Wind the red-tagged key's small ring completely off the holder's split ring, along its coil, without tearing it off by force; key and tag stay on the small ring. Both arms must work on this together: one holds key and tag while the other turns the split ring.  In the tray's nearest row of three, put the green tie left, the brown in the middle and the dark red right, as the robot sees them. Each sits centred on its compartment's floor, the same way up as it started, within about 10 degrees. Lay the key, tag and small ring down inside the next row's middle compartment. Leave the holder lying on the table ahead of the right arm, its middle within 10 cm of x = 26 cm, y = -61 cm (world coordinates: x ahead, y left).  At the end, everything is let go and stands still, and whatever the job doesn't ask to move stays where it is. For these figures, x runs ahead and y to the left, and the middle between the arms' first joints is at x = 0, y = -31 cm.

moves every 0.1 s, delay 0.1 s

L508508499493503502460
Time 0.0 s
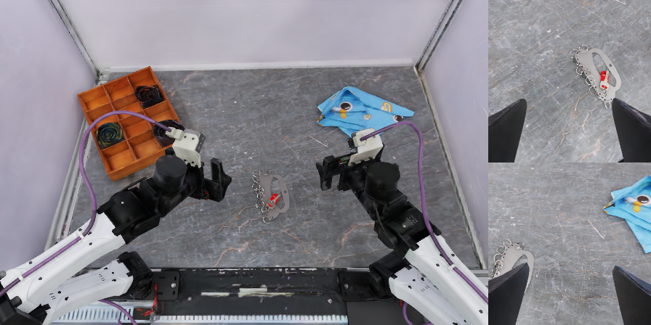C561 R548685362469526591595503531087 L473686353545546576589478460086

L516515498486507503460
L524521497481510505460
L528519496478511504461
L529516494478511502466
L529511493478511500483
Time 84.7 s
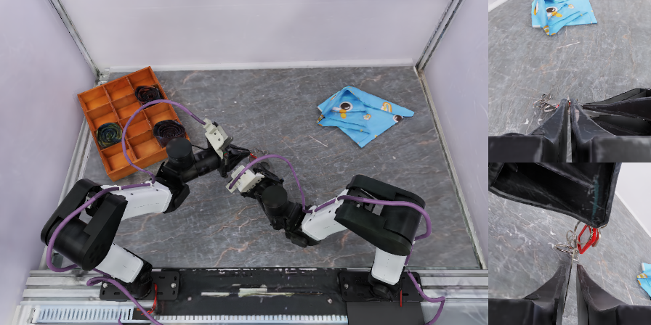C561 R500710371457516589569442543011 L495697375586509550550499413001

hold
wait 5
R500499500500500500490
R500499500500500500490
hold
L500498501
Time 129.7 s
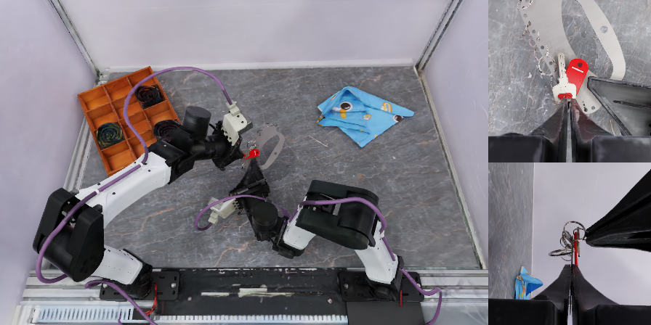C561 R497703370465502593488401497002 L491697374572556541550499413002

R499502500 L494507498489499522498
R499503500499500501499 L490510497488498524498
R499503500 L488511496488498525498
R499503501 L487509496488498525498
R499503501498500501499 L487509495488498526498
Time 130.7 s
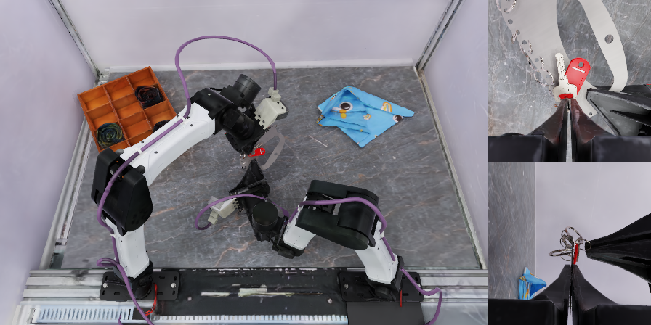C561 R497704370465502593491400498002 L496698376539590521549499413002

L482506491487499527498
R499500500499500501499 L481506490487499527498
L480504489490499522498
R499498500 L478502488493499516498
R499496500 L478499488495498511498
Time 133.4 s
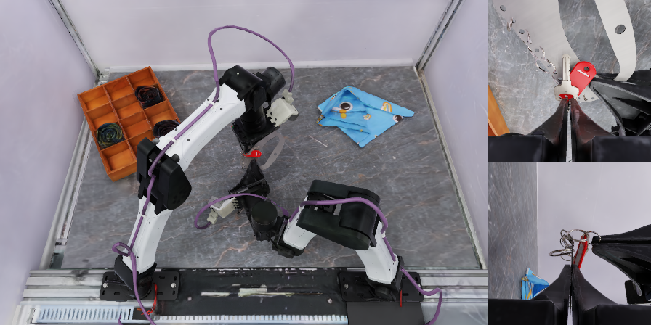C561 R496704370465502593492400500002 L494698376512599509549502413002

L501507499498500502498
L500506498
L500507499
L500507498
L500507497
L500506497
L500506498
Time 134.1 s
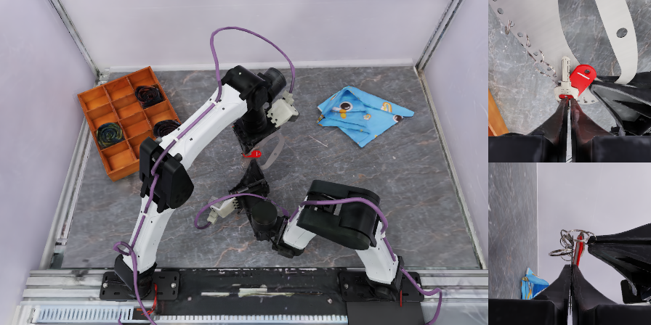C561 R496704370465502593492400500002 L494699376511599508550501413002

L500506498
L500505498
L501504499
L501503499
L501503499
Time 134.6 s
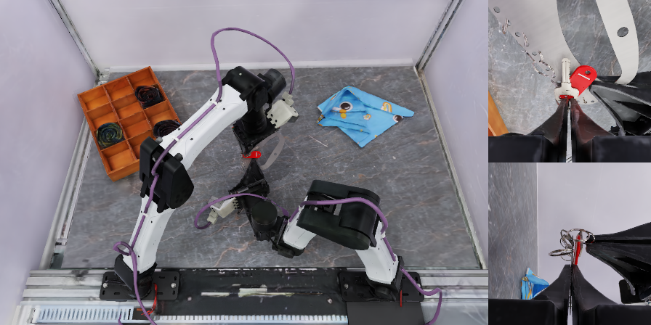C561 R496704370465502593492400500002 L493699376511599507550501413002

L501503499
L502502500
L502501501
hold
hold
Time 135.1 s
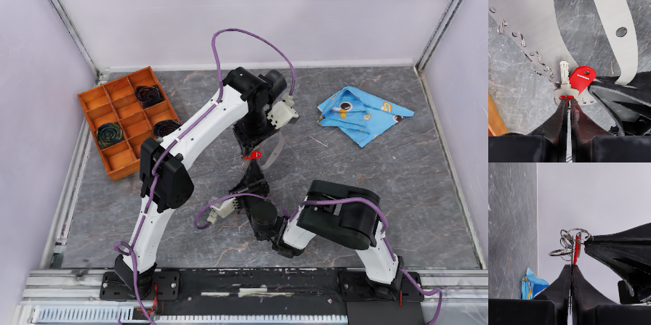C561 R496704370465502593492400500002 L493700375510599507549501413002

hold
hold
hold
hold
hold
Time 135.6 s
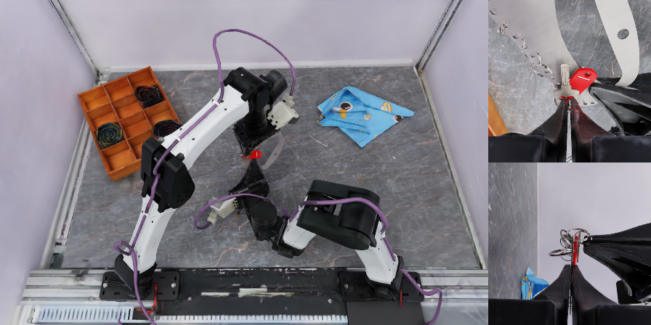C561 R496704370465503593492400500002 L494700376509599507549501413002

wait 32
L501500500
R500500500500500501499 L503500500
R500500500499500502499 L504500500
L505501501
L505504500
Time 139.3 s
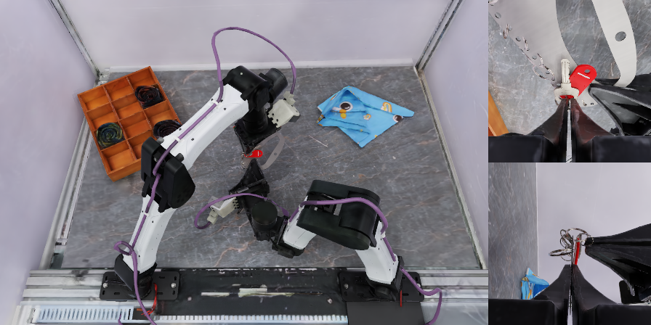C561 R496703370465502593493400500002 L495699376512599508549501413002

R500502500498500502499 L505506500
L505508499498500503499
L504507500498500502498
R500501500498500501499 L504507499498499502498
L503506499
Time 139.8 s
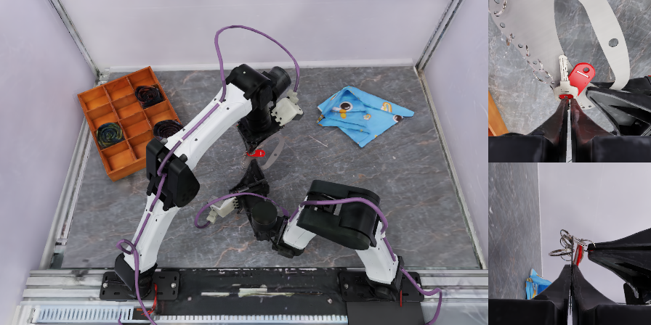C561 R496704370465502593496400501002 L497698377512599507549501413002

L503506500
R500498500 L503505501
R500497500 L502505501
R500497500 L502504501
R500497500 L502505501
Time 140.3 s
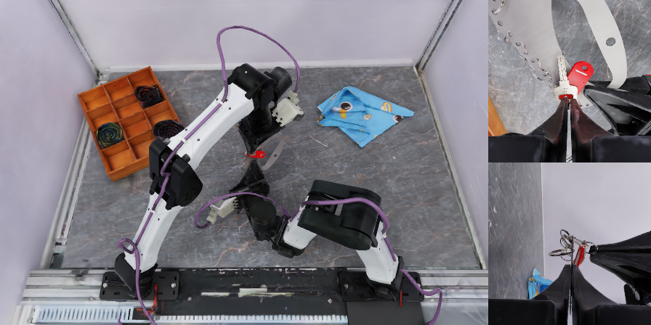C561 R496705370465504593496400503002 L497699376511599506549500413002

R500497500 L502505501
R500498500 L502505501
L501505502
L501504502
L500504502
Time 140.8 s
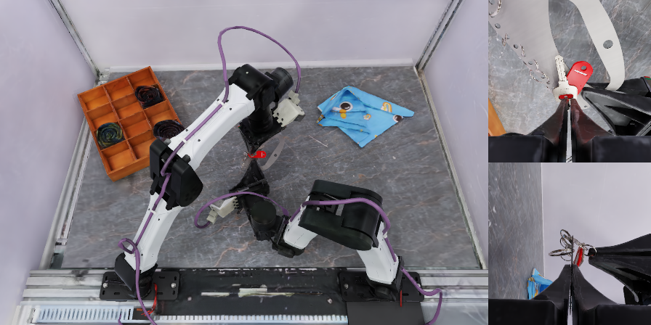C561 R496704370465504593496400503002 L497699376511599506549500413002

L499503502
hold
hold
hold
hold
hold
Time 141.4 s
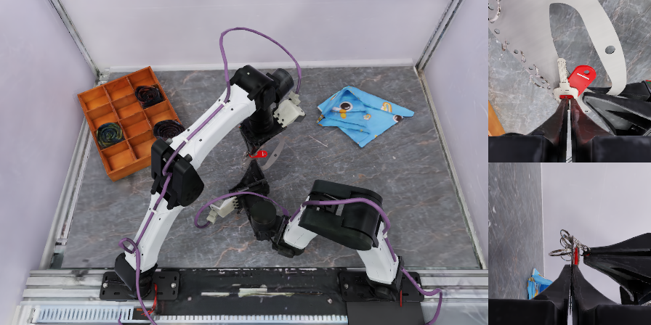C561 R496704370465504593496400503002 L498700376511599506550500413002

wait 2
R500499500500500502499
R500499500499500503499
R499499500498500505499 L499499500500500501514
R499499500498500505499 L499499500500501501507
R499499499498500504499 L500499500500501500505
R499499500498500503499
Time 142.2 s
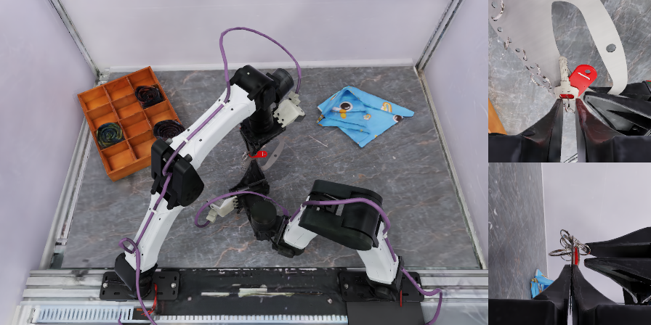C561 R496704370464504593500400504002 L498700377510599506550500413009

R499499500 L500499499504501493500
L499497499507501487500
L498494499512500480500
R501494500 L504483505516500473500
R503493502 L507482507517501471500
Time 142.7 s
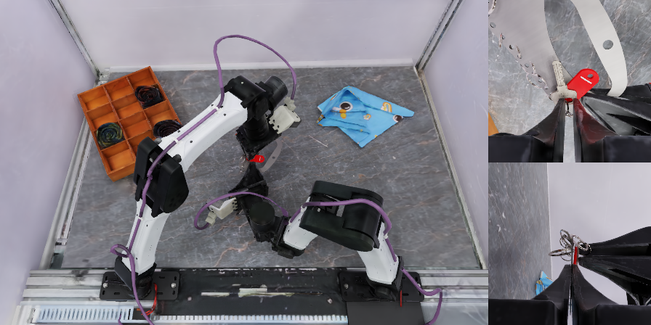C561 R495706369462506593500400506002 L495703374516598511550502413007

R503494502 L509484509516501470500
R503496502 L509488508515502471500
R503499502 L510487510516502470500
R503499502 L510487510517503470500
R502499502 L509487509517503470500
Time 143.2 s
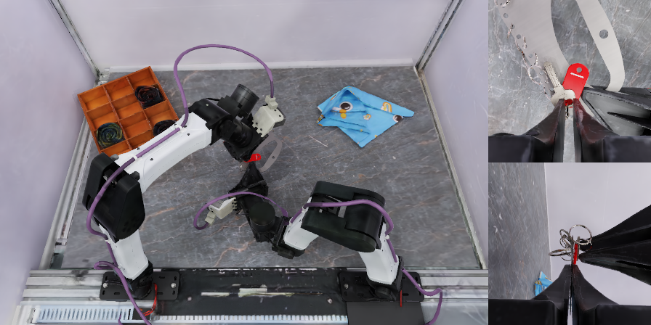C561 R495704369463505593501400506002 L494701373543586526551501414007

R502499502 L508487509517502471500
L507488508517502471500
L506488507517502472500
L505488506516501471500
R498499499 L505489505511501478500
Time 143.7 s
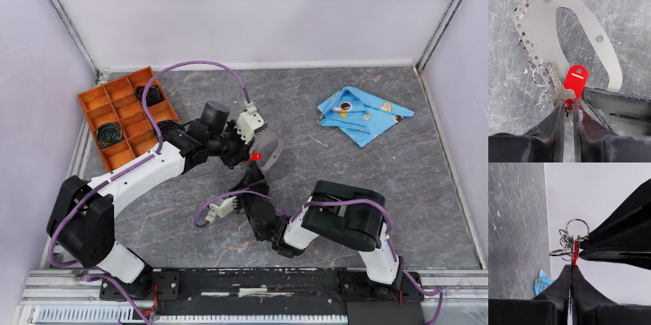C561 R496704369464505593501400506002 L494700374566563540550501414007

R498499499 L505490505507501485500
R498499499 L505491504504501491500
R497500499 L503492502503501494500
R498502499 L501495501502501495500
R498503499 L500496500501501496500
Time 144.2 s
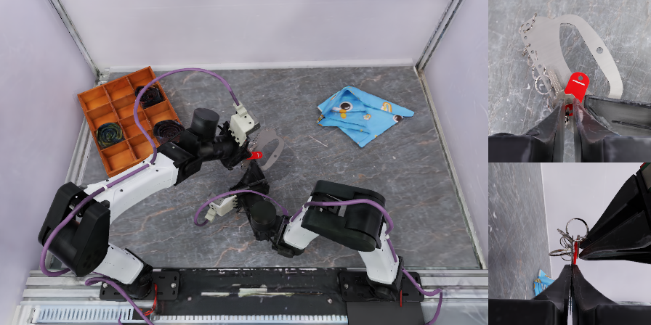C561 R496703369465503594504400505002 L495699375573552544551501414007

R498503499500499497499 L500496500501501496500
R498503499 L500497500
R498503499 L500497500
R498504499 L500497500
R499503499 L499497500
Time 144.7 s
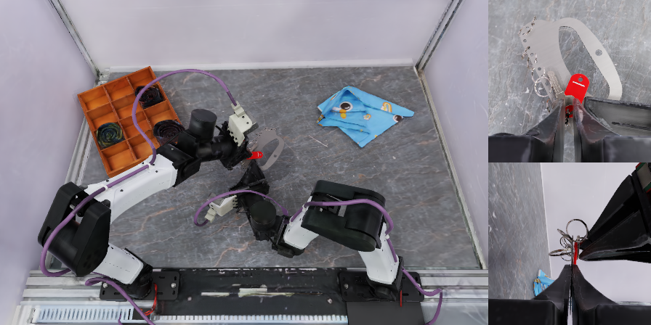C561 R496703369465503594503400504002 L496699375576549543550500413007

R499503499 L499497500
R500504500 L500497500
R500504500 L500498500
R500504500
R500504500
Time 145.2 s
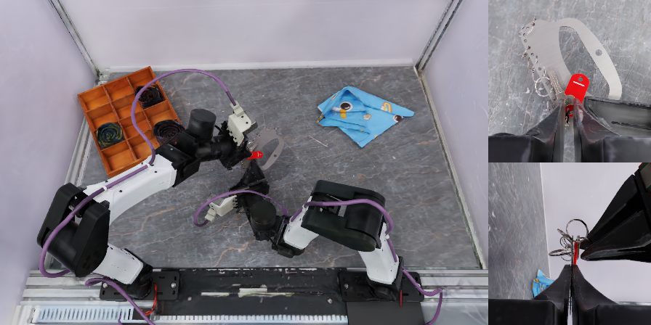C561 R496703369465503594502400504002 L495698375576549544550500413007

R500503500
R500503500
R500503500
R500503500
R500503500
R500503500
R500503500
R500503500
R500503500
R500502500
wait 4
L498499499
L496498499501500499500
L495498498
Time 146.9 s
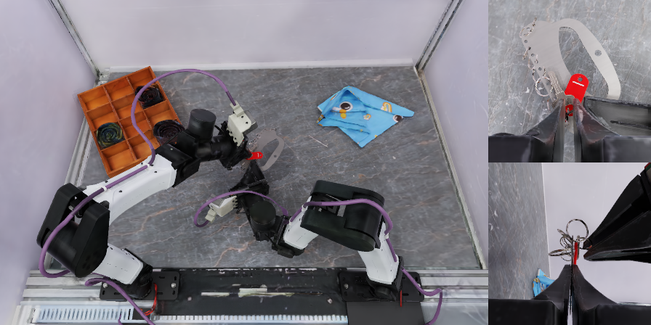C561 R496704369465504593501400505002 L495698375576549544550500413007

L493499498501500498500
L492503497
L492505497501500498500
L495503498
L498502499
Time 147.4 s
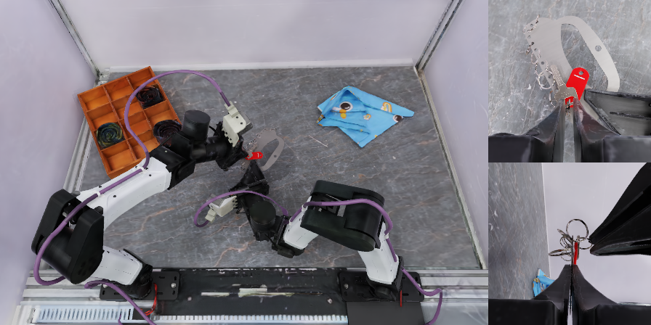C561 R496704369465504593501400505002 L493697374576547544551500414007

hold
L501500502
L501501502
L501501502
hold
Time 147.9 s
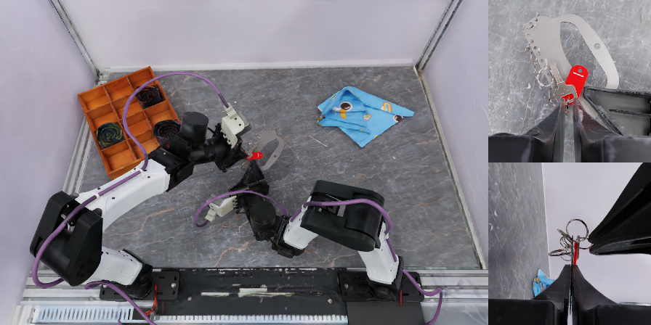C561 R496704369465504593501400505002 L493697374577546545550500414007

hold
hold
hold
L499502500499500501493
L499503500499500501493
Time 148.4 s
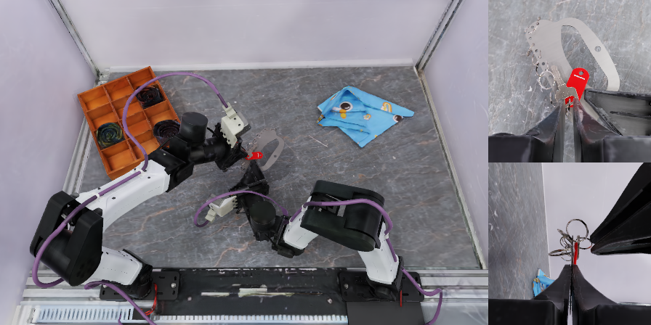C561 R496704369465504593501400505002 L493696374577545545550501413005

L499503500
L499503500
L500503499
L500502500
L499502500
L499502500
L500502500
L500502500
L500502500
L500502500
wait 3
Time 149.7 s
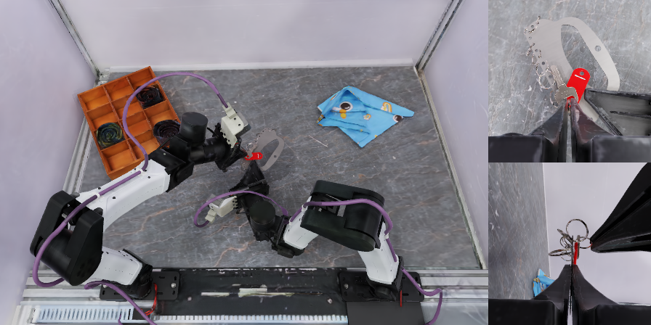C561 R496704369465504593501400505002 L493697374577545545550500413002

hold
L501501500495500507498
L502502501492500514498
L503502501489500520498
L501503501489500524498
L499504500489500525498
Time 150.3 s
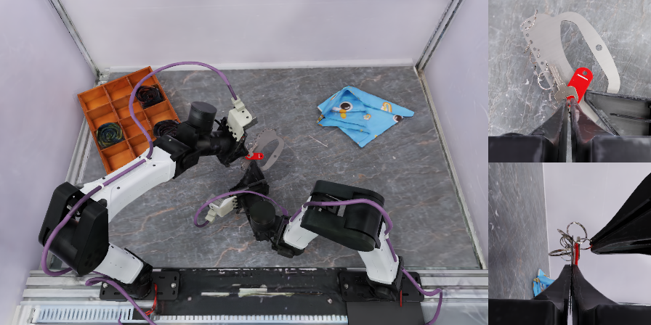C561 R496704369465504593501400505002 L494697375572557540550497413002

L497507497488500527498
L496510494487500527499
L495510492487501528499
L494509492487501527499
L492507491487501527499
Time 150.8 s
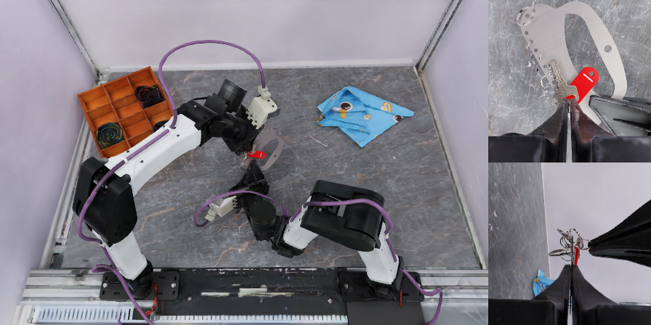C561 R496704369465504593502400504002 L496697378551581529551499414002

L492507490487501527499
L491506490486501528499
L491506489486501528499
L490505489486501528499
L489504489490501521499
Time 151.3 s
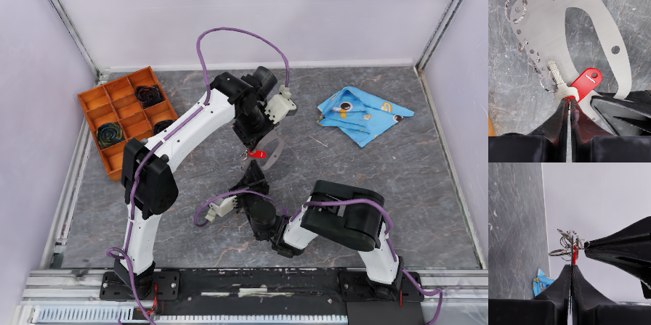C561 R496704369465504594501400504002 L497699379525596513550499414002

L489502489494501514499
L489500489497501509499
L492498491499501506499
L496498494500501504499
L498498495
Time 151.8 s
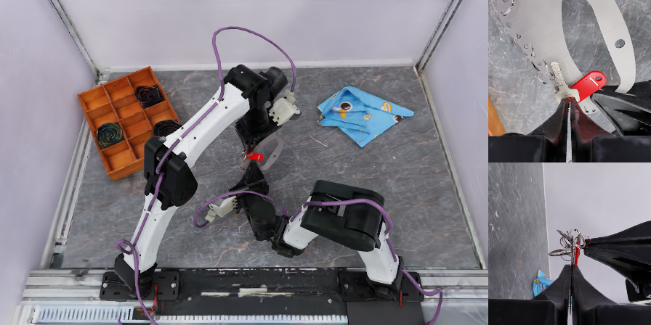C561 R496704369464504593501400505002 L495700377512599506550499413002

L500498496
L500498497
L500498498
hold
hold
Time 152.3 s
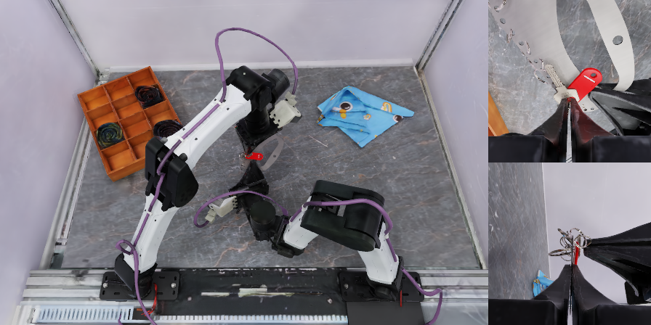C561 R496704369464504593501400505002 L495700376510599507549501413002

hold
L500498501
L500498502
L500498503
L500498504
L501499505
L501501505
L501503504
L501505504
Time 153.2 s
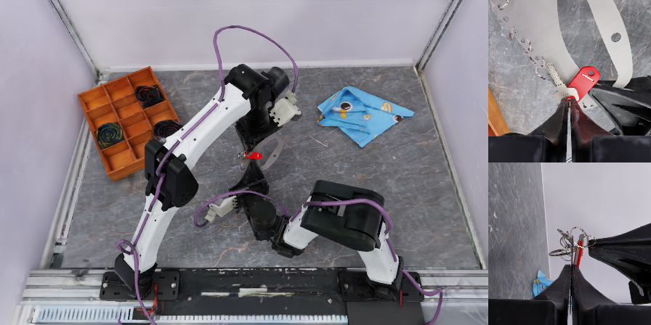C561 R496703369464503593502400504002 L495698376511599507549501413002

L501505504
L501504504
L500503503
hold
hold
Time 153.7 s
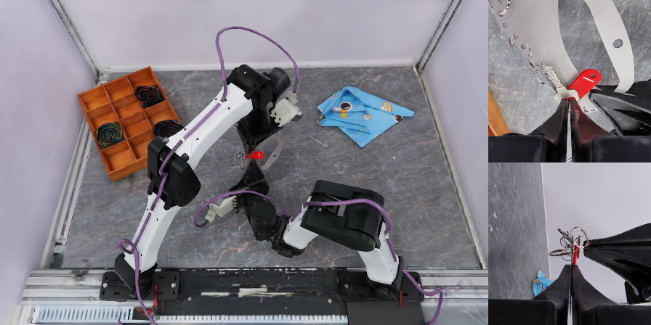C561 R496703369464503593502400504002 L496700377510599507549501413002

hold
hold
L501499501
L502499501
L503500501
L502501500
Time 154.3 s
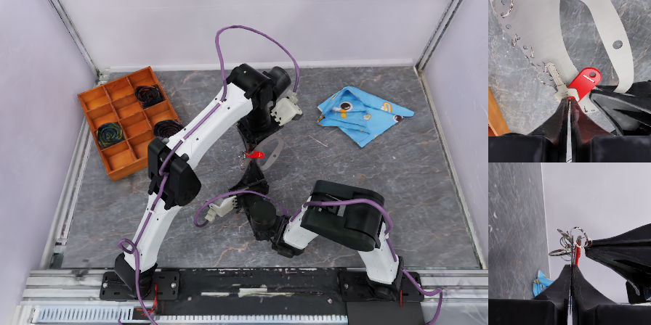C561 R496704369464503593502400504002 L496699378511599508549501413002

L501502499499500500514
L500502498499500500507
L500501498499500500505
L500501497
L500501497
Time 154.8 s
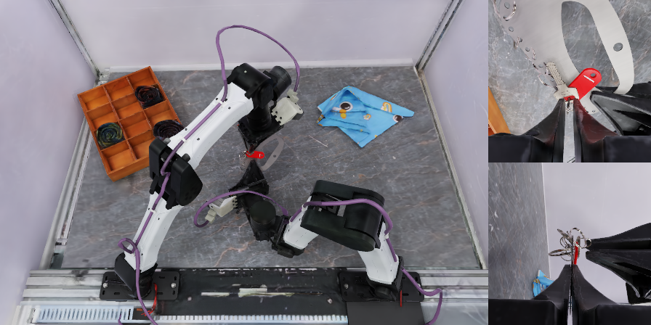C561 R496704369464504593501400505002 L496699378511599508549501413007

L500501498
L500501498
L500501498
L500501498
L499500498503500494500
L498499498506500489500
L499493499511500482500
R500494500501500503499 L506480509517499475500
R500493500501500504499 L510479514518499472500
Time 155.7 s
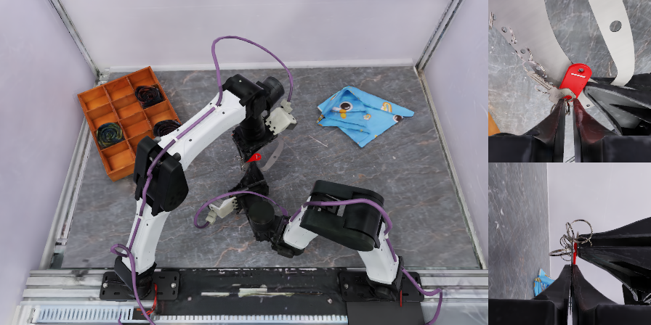C561 R496705369464506593499400506002 L492703373513599506549499413006

R500495500501500503499 L513481515518500472500
R500496500 L513483515519501473500
R500497500 L513483515519501473500
R500497500 L512483514519501473500
R500497500 L512483514518501473500
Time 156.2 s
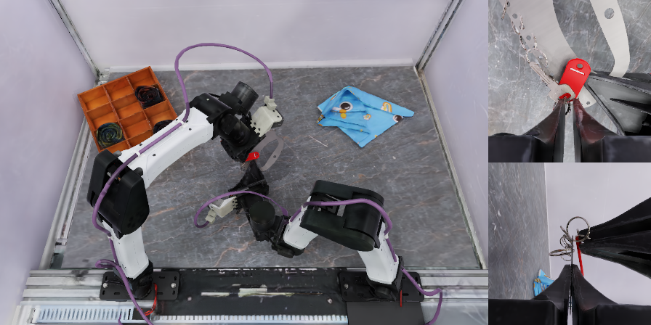C561 R496705369464505593500400505002 L491702372538590521550499414006

R500497500 L511483514518501473500
R500497500 L511484514518501474500
R500497500 L511484514515501480500
R499497500 L511485514511500486500
R499497500 L511485514508500490500
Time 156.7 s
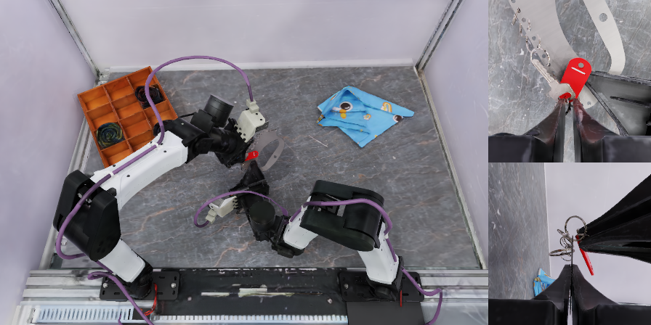C561 R496705369465505594500400505002 L491701372558575532550499413006

R498498499 L509488511506500492500
L507490509505499494500
L505491507504499495500
L504492506503499496500
L503492505503499496500
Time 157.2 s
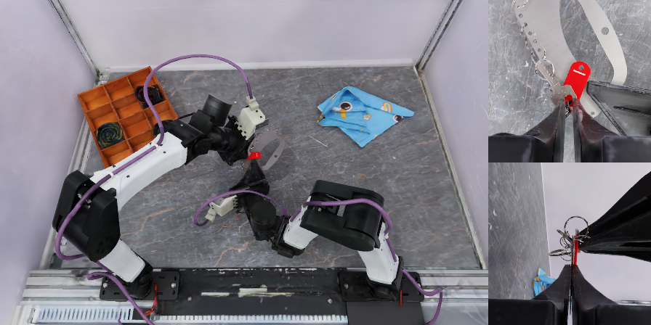C561 R497704370466503594502400504002 L493699374561571534549500413006

R499502500 L502493504502499497500
R499502500 L501494504502499498500
R500504500 L500495502
R500505500 L499497500
R501505500 L499498499
